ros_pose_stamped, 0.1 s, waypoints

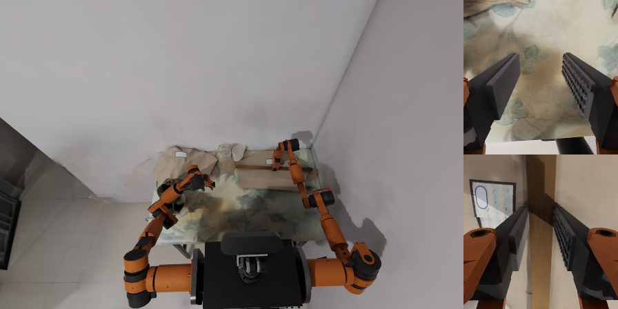R 670 -225 64, 20 -2 -98, -97 9 -20, 24. L 480 189 178, 19 -8 -98, -1 -100 8, 41. Camera -93 35 1338, 57 1 -82, -3 -100 -3
right_pose: {position: {x: 0.6695, y: -0.2254, z: 0.0635}, orientation: {x: -0.669, y: 0.736, z: -0.077, w: 0.068}}
right_gripper: {position: 0.0235}
left_pose: {position: {x: 0.4799, y: 0.1891, z: 0.1778}, orientation: {x: 0.995, y: -0.003, z: 0.094, w: 0.042}}
left_gripper: {position: 0.0408}

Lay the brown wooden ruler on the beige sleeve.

right_pose: {position: {x: 0.6695, y: -0.2254, z: 0.0635}, orientation: {x: -0.670, y: 0.736, z: -0.075, w: 0.068}}
right_gripper: {position: 0.0226}
left_pose: {position: {x: 0.4802, y: 0.1865, z: 0.1776}, orientation: {x: 0.995, y: -0.002, z: 0.093, w: 0.043}}
left_gripper: {position: 0.0425}
